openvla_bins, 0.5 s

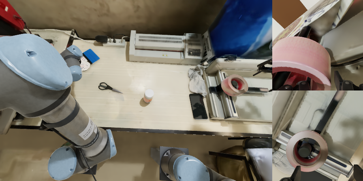R 584 -36 566, -1 37 93, 46 83 -32, 88. L -581 -51 702, -84 51 17, -12 -50 86, 41. Camera 766, 1 -38 -92

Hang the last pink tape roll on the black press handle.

128 128 128 128 128 128 254 153 122 124 127 128 128 237
